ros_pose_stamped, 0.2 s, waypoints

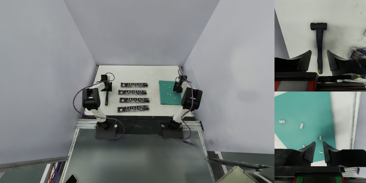R 362 -409 51, 40 -10 -91, -31 -95 -3, 26. L 380 357 47, 44 20 -88, 8 -98 -18, 60. Camera -175 7 967, 50 1 -86, 0 -100 -1
right_pose: {position: {x: 0.3621, y: -0.4094, z: 0.0509}, orientation: {x: 0.965, y: -0.156, z: 0.210, w: 0.018}}
right_gripper: {position: 0.0261}
left_pose: {position: {x: 0.3796, y: 0.3575, z: 0.0474}, orientation: {x: -0.969, y: -0.018, z: -0.228, w: 0.098}}
left_gripper: {position: 0.0598}

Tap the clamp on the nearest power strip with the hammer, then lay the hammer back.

right_pose: {position: {x: 0.3713, y: -0.4149, z: 0.0569}, orientation: {x: 0.961, y: -0.157, z: 0.227, w: 0.017}}
right_gripper: {position: 0.0270}
left_pose: {position: {x: 0.3871, y: 0.3545, z: 0.0532}, orientation: {x: -0.965, y: -0.021, z: -0.244, w: 0.093}}
left_gripper: {position: 0.0597}
